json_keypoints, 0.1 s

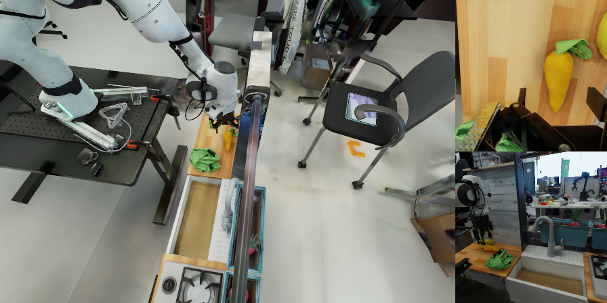R 619 72 75, 0 0 -100, 98 18 0, 71. Camera 738 -485 817, -10 52 -85, 98 20 0
{"arm": {"points": [618.9, 71.5, 195.4, 574.0, 63.8, 75.5, 663.1, 80.1, 75.3]}}

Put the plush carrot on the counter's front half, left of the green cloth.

{"arm": {"points": [622.3, 71.8, 183.1, 578.1, 64.2, 63.1, 666.7, 80.4, 63.2]}}
